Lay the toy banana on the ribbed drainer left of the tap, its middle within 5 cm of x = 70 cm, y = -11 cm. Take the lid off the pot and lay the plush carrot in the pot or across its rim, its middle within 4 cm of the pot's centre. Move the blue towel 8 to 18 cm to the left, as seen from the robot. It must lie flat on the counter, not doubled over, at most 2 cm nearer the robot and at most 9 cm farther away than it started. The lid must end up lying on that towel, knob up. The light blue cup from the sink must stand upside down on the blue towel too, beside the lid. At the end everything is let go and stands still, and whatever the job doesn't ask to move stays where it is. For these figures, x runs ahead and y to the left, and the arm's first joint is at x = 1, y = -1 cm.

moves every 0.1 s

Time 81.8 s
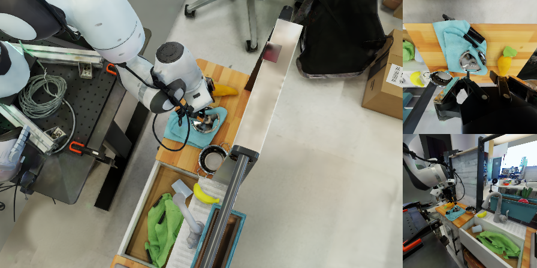C576 R514790342530595490532499595058e435641351

R505486533500486502500
R504496533500486502500
R505500529500487502500
R507501524500488501500
R508501519499490501500
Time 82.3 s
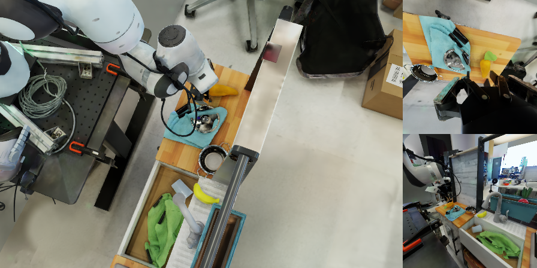C576 R516787355530595496517498599058e434638350

R509501510499493500500
R509501507499495500500
R510502505499496500500
R510503505499496500500
R510503505499496500500
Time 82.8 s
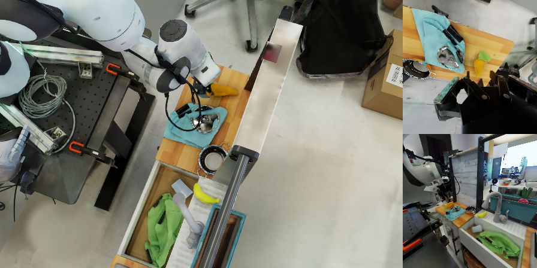C576 R517786360530595499510498600058e434638350

R510504505499496500500
R509505505499496500500
R509505504499496500500
R509506501
R508506499
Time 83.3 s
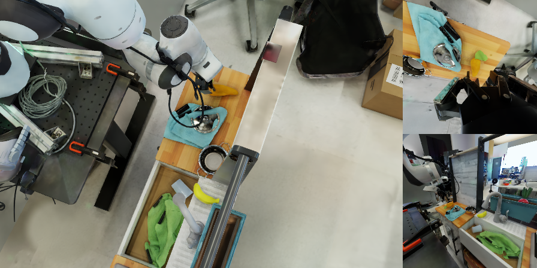C576 R518786364530595500504498600058e434638350

R508506497
R507506496
R507506496
R507506496
R507505496
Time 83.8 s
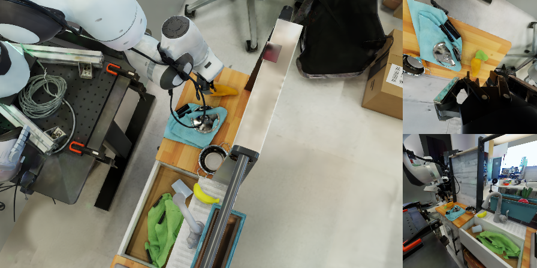C576 R519787363530595500503499600058e434639349

R505504498
R503503499
hold
hold
R499499502
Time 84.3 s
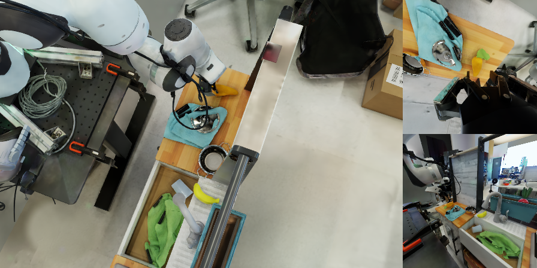C576 R520788363530595500503499600058e435641348

R499498501
R499498500
R499498500
R499498500
R499498500
R499498500
R499498500
R499498500
R499498500
R499498500
R499498500
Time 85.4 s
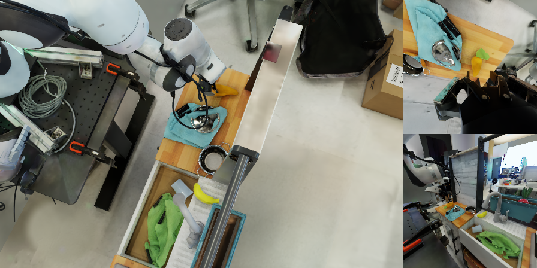C576 R520788363531595500504499600058e435641348

hold
hold
R498500500
R498500499
R498500499
R498500499
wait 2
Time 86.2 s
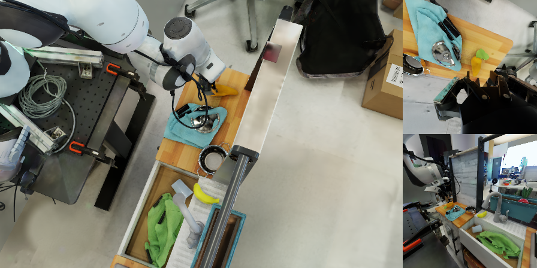C576 R520787363530595500504499600058e435641349

hold
hold
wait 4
R502512501
R504523501
R504524501
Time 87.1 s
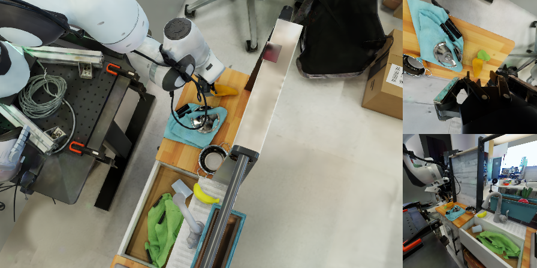C576 R519789362530596499504500600058e435641349

R508529503
R512530504
R515530504502499498500
R515526504503499498500
R515524505503499498500
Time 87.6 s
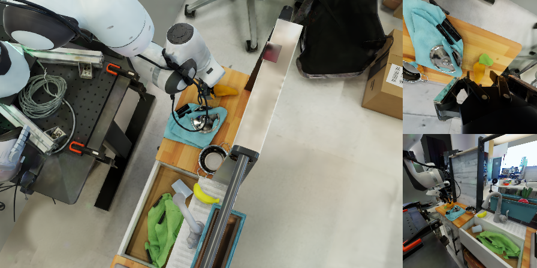C576 R519796362528596498505501600058e438647350

R514521505503499498500
R514519505503499497500
R513519505503499497500
R513519505502499498500
R512519504502499498500
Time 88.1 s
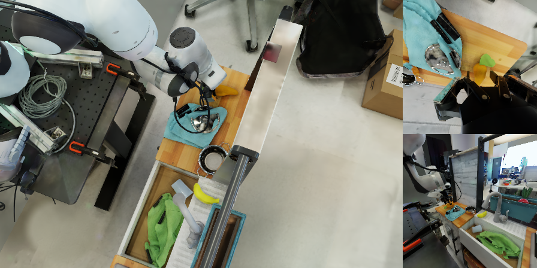C576 R520800362528596498505500600058e439651350

R512516504502499498500
R511513504502499498500
R510511504
R509509504
R508509504
